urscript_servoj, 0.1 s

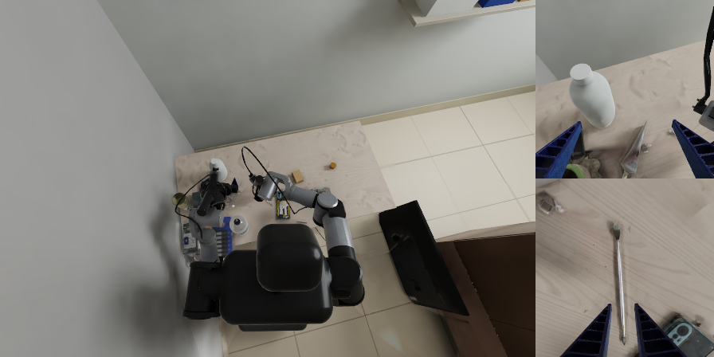R joints -72 -17 70 -68 -60 70 -64, 406 32 44, 16 16 -97, 66 -75 -1, 27. L joints -8 8 8 -138 15 83 92, 441 224 235, 82 -12 -57, -13 -99 1, 103. Camera 65 31 1279, 33 -2 -94, -2 -100 1
servoj([-1.2597, -0.3040, 1.2301, -1.1887, -1.0473, 1.2141, -1.1197]) # right
rq_move(189) # right
servoj([-0.1356, 0.1453, 0.1438, -2.4092, 0.2555, 1.4426, 1.6058]) # left
rq_move(0) # left

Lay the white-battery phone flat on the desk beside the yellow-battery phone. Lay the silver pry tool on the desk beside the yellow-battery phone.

servoj([-1.2625, -0.2828, 1.2341, -1.1567, -1.0433, 1.1989, -1.1416]) # right
rq_move(190) # right
